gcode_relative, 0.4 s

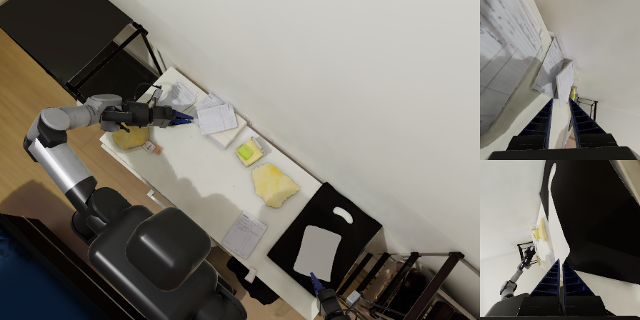R 264 -384 67, 49 71 -50, -28 -42 -86, 7. L 416 308 52, 66 -63 -40, 29 -28 92, 35. Camera 166 -156 1332, 19 16 -97, 64 -77 0

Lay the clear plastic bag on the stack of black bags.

T1 G91 G1 X0.0 Y-1.0 Z-30.8 A0.3 B0.0 C-0.2 S22.0
T2 G91 G1 X0.0 Y0.0 Z0.0 A0.0 B0.0 C0.0 S33.7
